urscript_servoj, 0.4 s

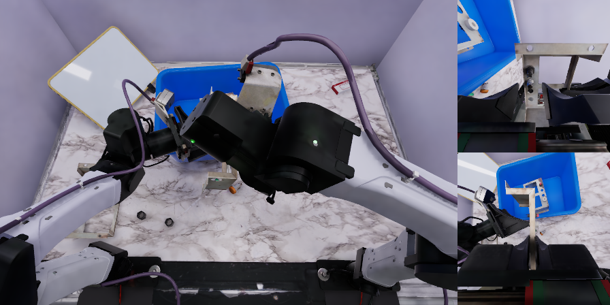R joints 69 98 112 -71 43 59, 223 20 299, 77 13 -62, 3 -99 -17, 11. L joints -19 73 32 34 46 -73, 270 66 213, 43 -90 -11, -14 -18 97, 56. Camera -24 32 715, 47 0 -89, 1 -100 1
servoj([1.2059, 1.7093, 1.9590, -1.2444, 0.7526, 1.0273]) # right
rq_move(224) # right
servoj([-0.3254, 1.2746, 0.5534, 0.5877, 0.8030, -1.2690]) # left
rq_move(98) # left

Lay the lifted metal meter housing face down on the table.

rq_move(255) # right
servoj([-0.3839, 1.3160, 0.5656, 0.6324, 0.7280, -1.2843]) # left
rq_move(95) # left
